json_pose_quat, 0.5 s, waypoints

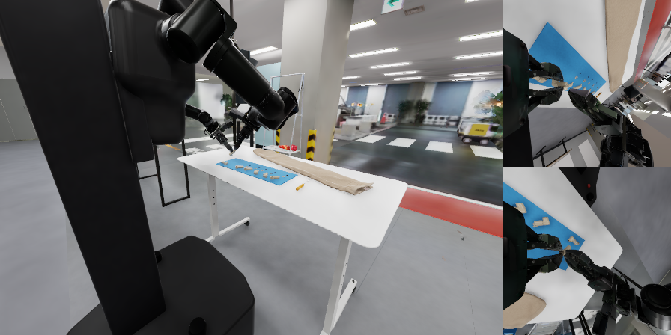R 408 128 108, -5 63 -77, 81 47 34, 7. L 404 162 81, -8 -88 -48, -71 -29 65, 15. Camera -281 -703 361, 66 67 -33, 71 -70 0
{"right": {"position": [0.408, 0.128, 0.108], "rotation": [0.175, -0.424, -0.840, -0.290], "gripper": 0.007}, "left": {"position": [0.404, 0.162, 0.081], "rotation": [0.484, 0.786, -0.347, 0.165], "gripper": 0.015}}

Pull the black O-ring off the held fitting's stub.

{"right": {"position": [0.423, 0.116, 0.094], "rotation": [0.183, -0.459, -0.834, -0.246], "gripper": 0.005}, "left": {"position": [0.404, 0.167, 0.078], "rotation": [0.481, 0.789, -0.345, 0.163], "gripper": 0.000}}
